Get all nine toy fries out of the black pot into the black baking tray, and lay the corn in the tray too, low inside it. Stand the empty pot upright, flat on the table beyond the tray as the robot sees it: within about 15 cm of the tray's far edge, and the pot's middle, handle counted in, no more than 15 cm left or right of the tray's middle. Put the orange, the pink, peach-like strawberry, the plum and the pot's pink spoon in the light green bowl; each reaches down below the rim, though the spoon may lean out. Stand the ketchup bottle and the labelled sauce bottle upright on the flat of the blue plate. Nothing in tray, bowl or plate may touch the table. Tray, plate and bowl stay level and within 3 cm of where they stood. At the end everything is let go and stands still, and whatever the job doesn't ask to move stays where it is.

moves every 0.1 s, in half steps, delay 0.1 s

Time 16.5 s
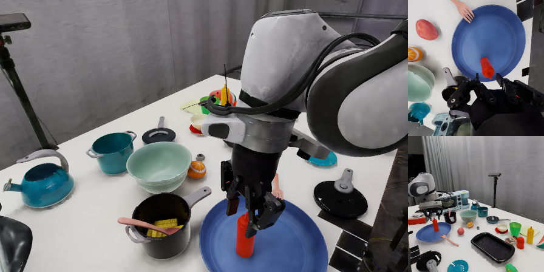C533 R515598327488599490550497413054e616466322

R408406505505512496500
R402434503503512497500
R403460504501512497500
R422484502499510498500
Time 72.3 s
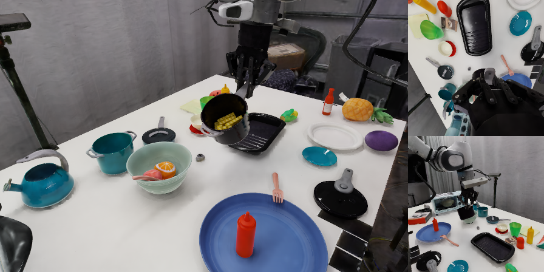C533 R526569406490600500572507431027e627467342

R537494582514494487490
R540496594516494486490
R530500576510494489490
R530504581511496486490
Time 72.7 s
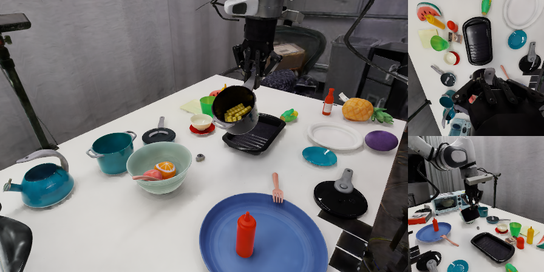C533 R533567415495600507574508433027e627467342

R533508586513494485490
R537510595517494484490
R527512578512494488490
R529514579513494485490
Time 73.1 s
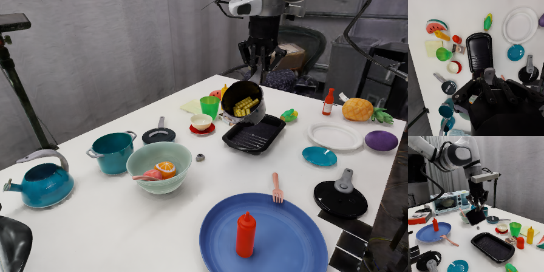C533 R539566426501599514575508435027e627469345

R532516584514494483490
R537516595518494481490
R527516578513496485490
R526518581514494483490
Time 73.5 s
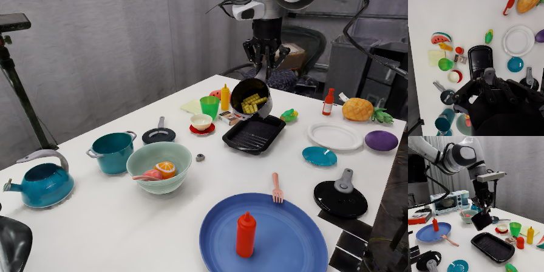C533 R545567436508597521577507437027e626470347

R528520586517494479490
R530520590521492477490
R523518575518494481490
R517520567516496482490
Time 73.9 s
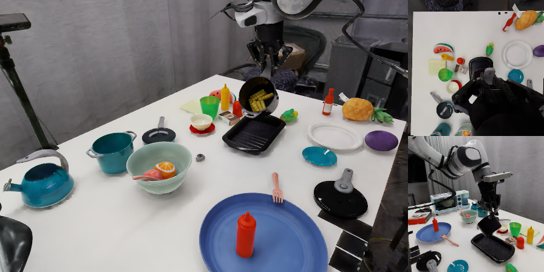C533 R550569447516594529580505440027e624473350

R511520559517496484490
R510520555517496484490
R506520548516498486490
R502518543514500487490
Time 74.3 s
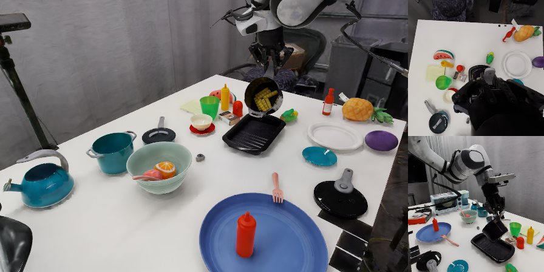C533 R554571453522591536582503443027e623475352

R500516539513500490490
R500516538511500491490
R499514531510500493490
R496516524518500487490
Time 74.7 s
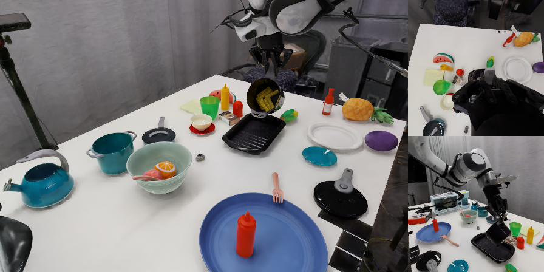C533 R555572457525588540583501444027e621476353

R493518519527500481490
R488522512528500479490
R490522507519502485490
R494516507513502490490
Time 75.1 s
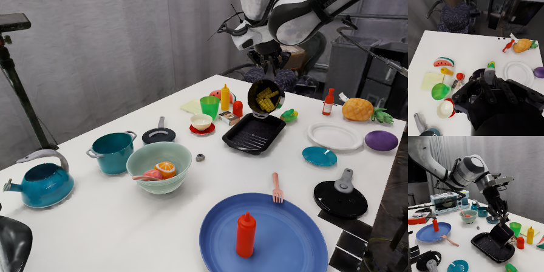C533 R555573458531582548583501445027e618478353

R501508513508502494490
R505504515507502497490
R503504516505502498490
R501504513505502498490
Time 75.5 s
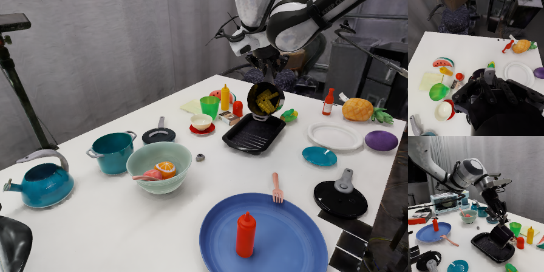C533 R555574458533580550583500445027e617478352

R498506510
R496506506
R495506504
R495502504
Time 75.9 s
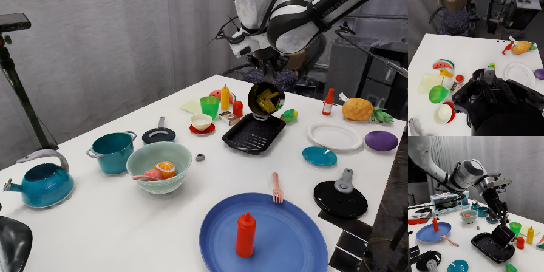C533 R555575459534579551583500444027e616479353

hold
hold
hold
hold
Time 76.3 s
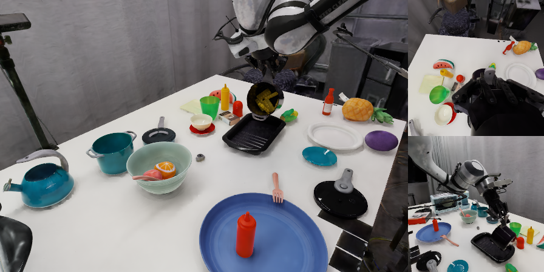C533 R554575459534579551583500444027e615480353

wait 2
R492504482513500490490
R483506468527500481490
R471514452537500475490
R464522440542500472490
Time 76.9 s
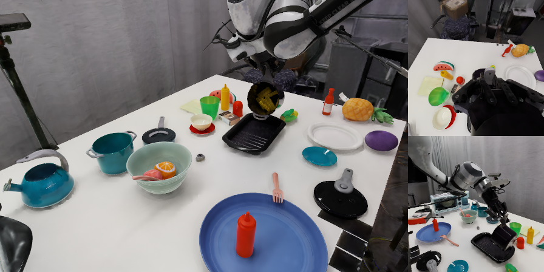C533 R553574458539572557583500444027e613481351

R466522441543500474490
R472516447541500475490
R477508453539500475490
R479502459539500475490
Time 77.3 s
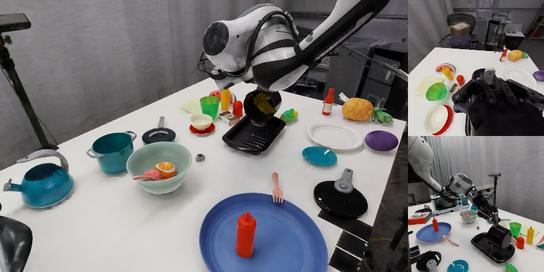C533 R547577448548551571583500444027e603485346

R476502462538500476490
R473504464538500476490
R474510466536500477490
R476512471532500479490
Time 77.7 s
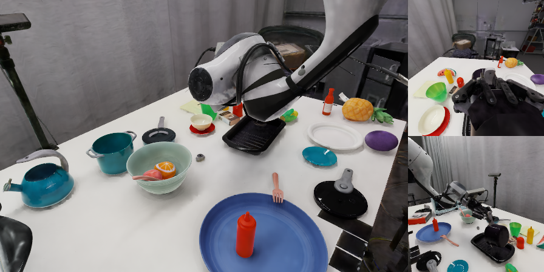C533 R543577441553529580583500445027e595491341

R479514479527502483490
R487512491519502489490
R491510495514502492490
R494508496512502492490
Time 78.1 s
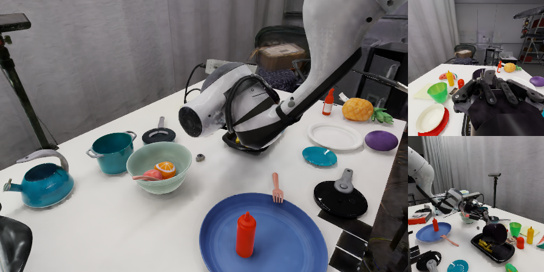C533 R540578436555514583583501445027e589499337

R495508494511502491490
R493510490513500490490
R492514488513500490490
R493516490511500491490
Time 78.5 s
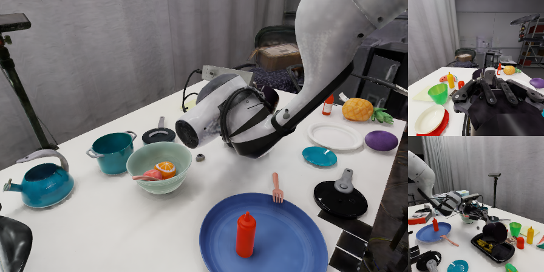C533 R538578435555506583583501445027e586503336

R498514495508500494490
R502512499
R503508503
R506506504
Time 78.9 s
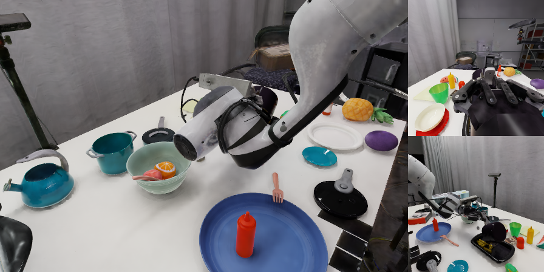C533 R537579433555501584584501445027e584506335

R506506504
R508506503
R508508503
R505506502
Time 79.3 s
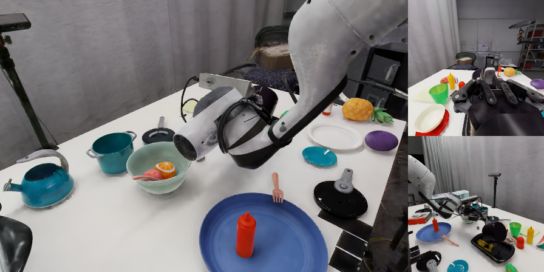C533 R537579433555501584584501445027e584506335

R504506500
R503502501
hold
hold
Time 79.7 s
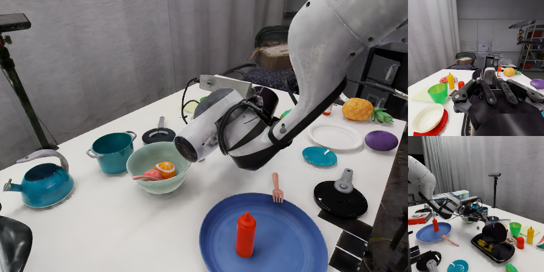C533 R537580433555500584584501445027e584507335

hold
R497502508484506509490
R491506515472512520490
R495494522460518529490
R496480530454522534490
R501468532453524537490
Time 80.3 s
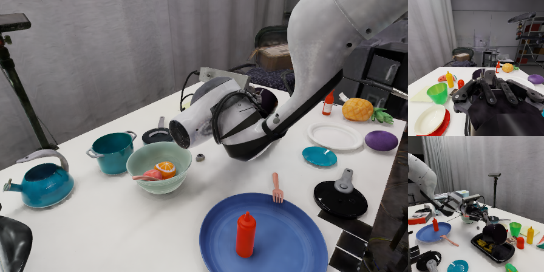C533 R538580436560511579580502440027e585506338

R505466531454526539490
R507472525454526539490
R507480521456524540490
R506486519459524541490
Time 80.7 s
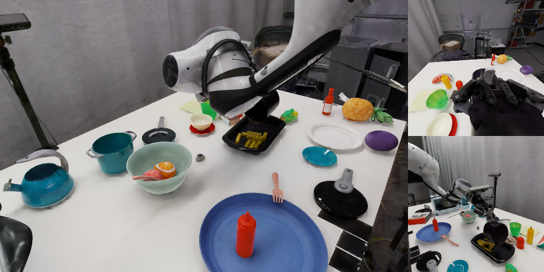C533 R540573441567537565569503427027e590502344

R508488518462524542490
R510490517463524543490
R509488516465524544490
R510490513468524545490
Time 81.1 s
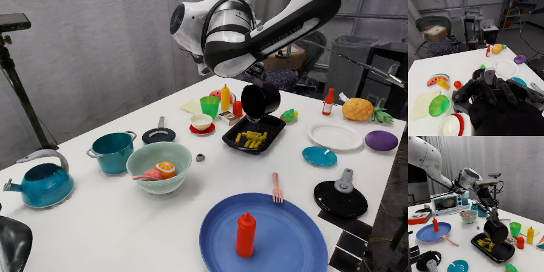C533 R545571445566559546556502417027e595499351

R511490510471522546490
R511494506473522547490
R511496504474522549490
R506498499477524550490
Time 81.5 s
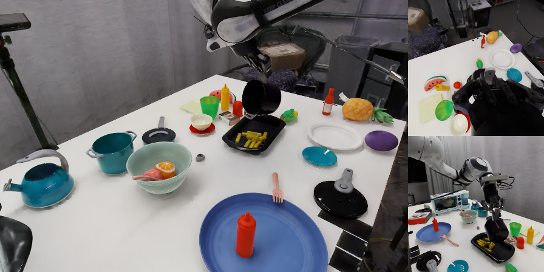C533 R549570448558577528542501409027e602497357

R505500496481526550490
R494504492483528549490
R483506486486528550490
R466506483487530550490
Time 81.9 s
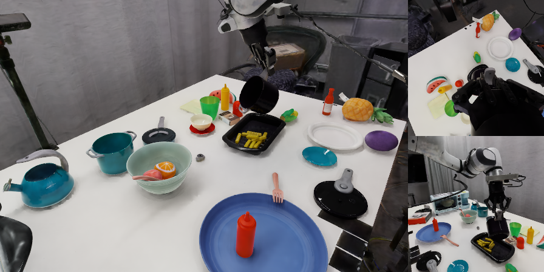C533 R552570450541590512528500404027e609493361

R452506482490530551490
R436508481494532549490
R426508481496532550490
R413510482498534549490
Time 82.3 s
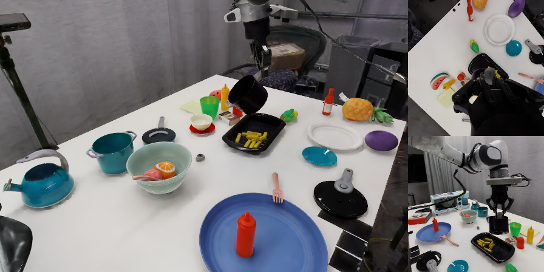C533 R546572450521598503512500401027e614491364

R405508484498534549490
R399508486499534547490
R398506489501534546490
R419504491502528534490
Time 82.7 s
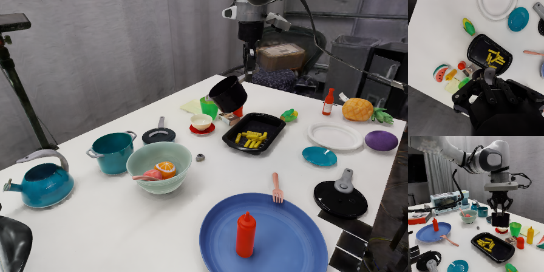C533 R532575449499600501495501400027e615490364

R419506495502528534490
R410508499505528535490
R418508502503526531490
R411512503505528531490
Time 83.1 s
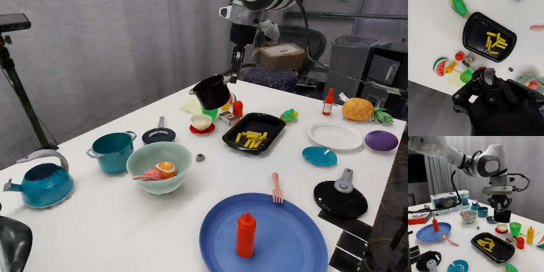C533 R521576449484599504481501402027e615491364

R404514506508530532490
R413510507507526530490
R412522505509528529490
R414532508509530529490
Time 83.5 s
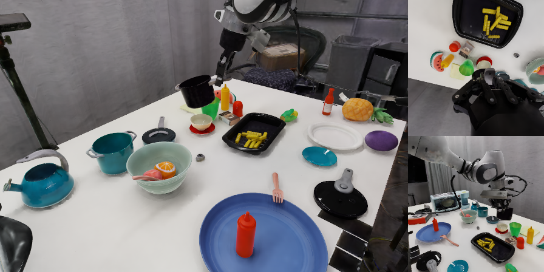C533 R509579450472595510468500405027e612493365

R424534511510528526490
R428542511512530525490
R435542512513530523490
R442538513514530520490
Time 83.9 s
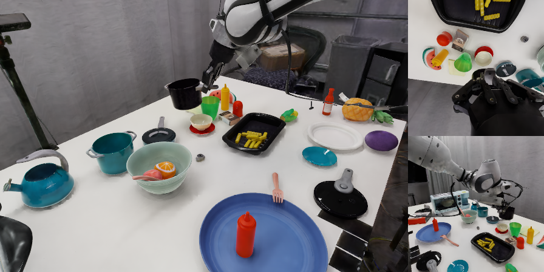C533 R498586451463591518455500411027e608498365

R457524511511522515490
R467518509510520513490
R473512508509520511490
R476510509510520508490
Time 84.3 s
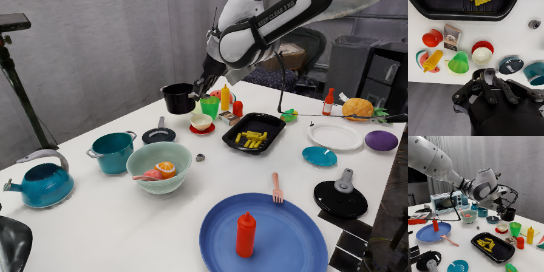C533 R492592451460588526445500416027e603502363

R478510505510516508490
R480508505510514507490
R485508505510510507490
R488508508507508506490
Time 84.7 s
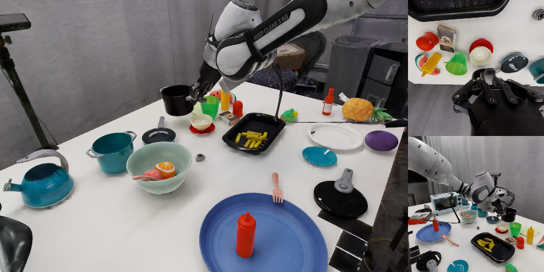C533 R490595451460586531439500421027e600504361

R491508509507506506490
R493504508506504504490
R493500508506504504490
R493494508504504505490
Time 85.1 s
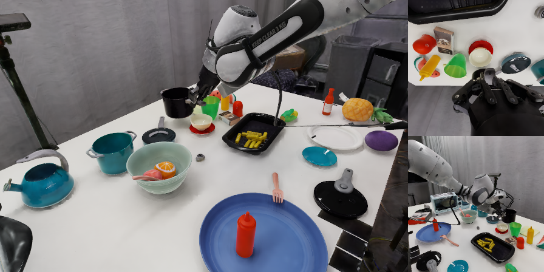C533 R489598451460586532437499422027e599505361

R490490507504504505490
R491490509504502505490
R491490509506502504490
R492492506504502505490
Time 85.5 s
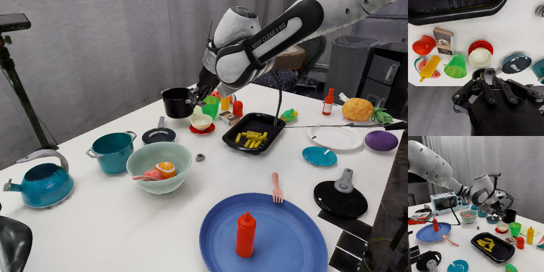C533 R489598451460586532436499423027e599506361

R493494503
R496498500
hold
hold
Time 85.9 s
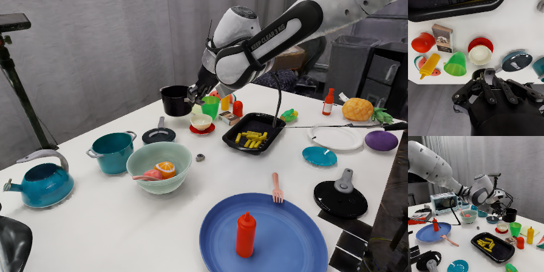C533 R488597452459584534436499423027e599506360

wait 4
R500512500
R500526500
R497536499
R496542500
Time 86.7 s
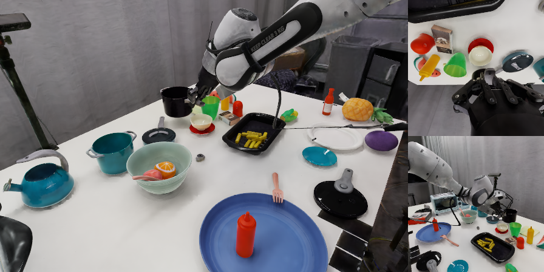C533 R488598452459585534435499424027e598507361

R496540500
R494534501
R494528501
R492522501
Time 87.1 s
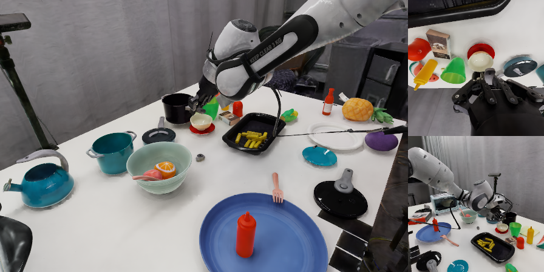C533 R489605451459585534435499424027e597510361

R493514503
R494512501
R494512501
R496510500
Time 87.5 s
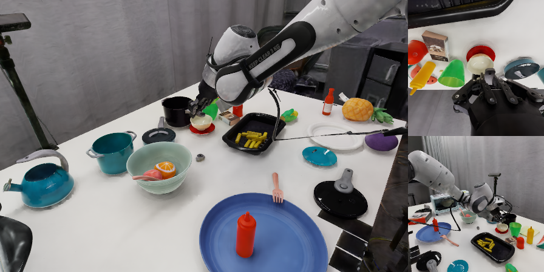C533 R488608451459585534435499424027e597512362

R495510498
R496512495
R496508495
R497504497
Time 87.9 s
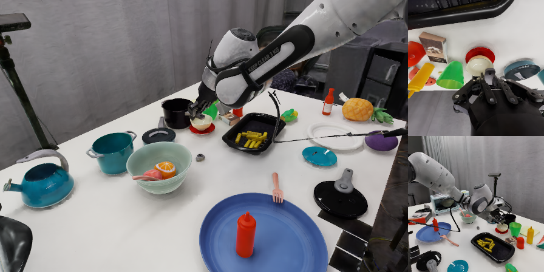C533 R488609450459584534436499423027e597513362

R497504499
hold
R500504500501500497528
R500504500499500498528
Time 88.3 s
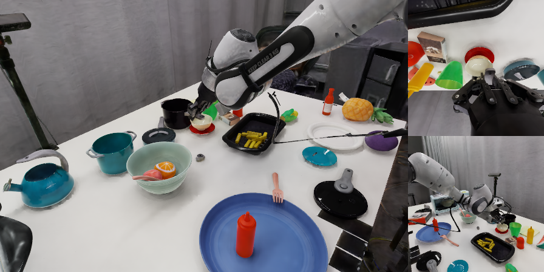C533 R487609450458584534436499423027e596513362

R500504500499500498528
R500502500499500498521
R501502502499500498511
hold
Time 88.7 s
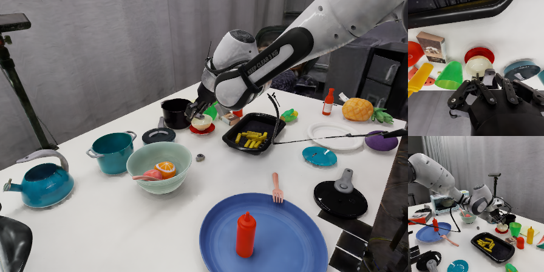C533 R487610450459584534436499424054e596513361

hold
hold
hold
hold
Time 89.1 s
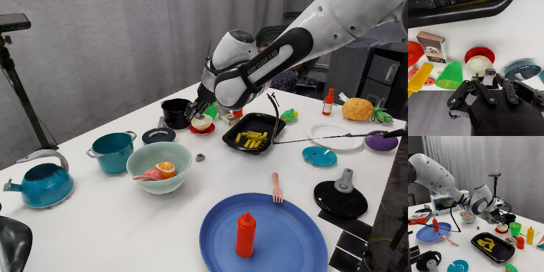C533 R487610450459584534436499424054e596514361

hold
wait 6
R502484499
R502472499
R520450495499494492500
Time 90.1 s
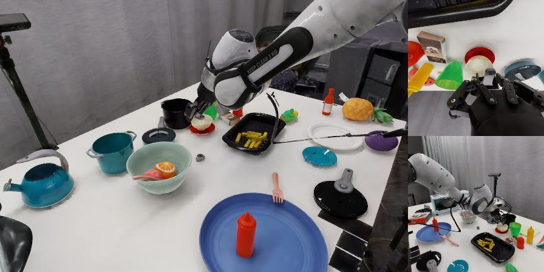C533 R487610451459585534436499424054e596513361

R542432490495490485500
R568426495497482479500
R590430501498474477500
R599446501498472477500
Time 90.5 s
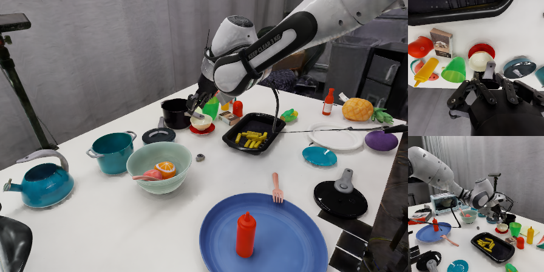C533 R490602452463587532438502421054e598509361

R607458498498468477500
R607466493497466479500
R599470490498466481500
R601472489498466481500
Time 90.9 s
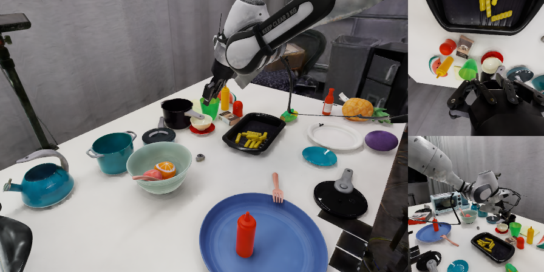C533 R504596455469591527449508414054e605500363

R602474489497464479500
R598476488498466481500
R599476490498466481518
R601478491498464481518
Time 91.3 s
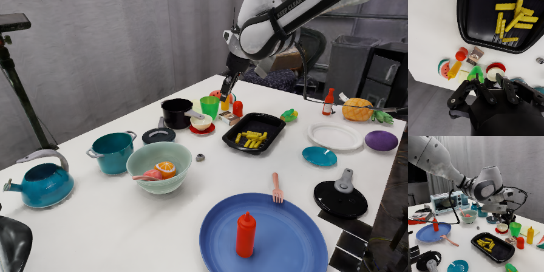C533 R517594458474594522463511408055e612494365

R596480489497466484515
R597480491497464484506
R600482492497462484500
R593484493497464484500
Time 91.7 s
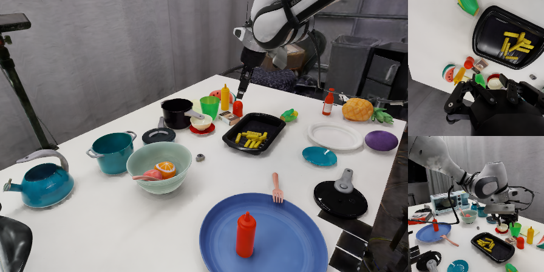C533 R531592460480596517478512403072e618490366

R596484494495464485500
R597484496495464485500
R592484495496464486500
R593484497496464486500
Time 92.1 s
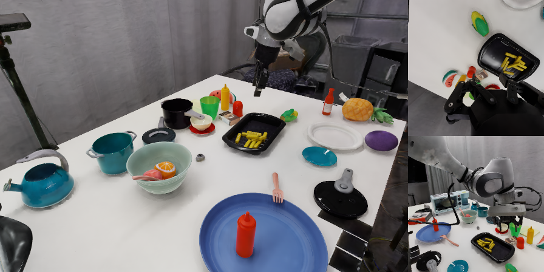C533 R545592462486598511493510401072e623487367

R595486496494462487500
R588486495494464487500
R591486496494464487500
R586484496494464487500
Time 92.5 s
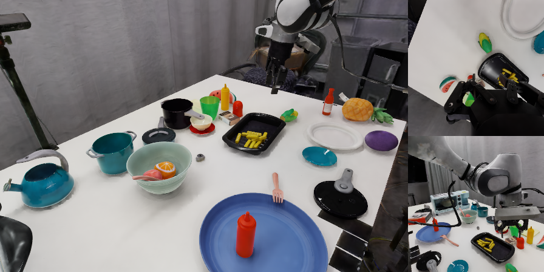C533 R559591464491599506509507401072e628486368

R577484496493466490500
R559484495495472494500
R546494495498476495500
R535500495498480496500
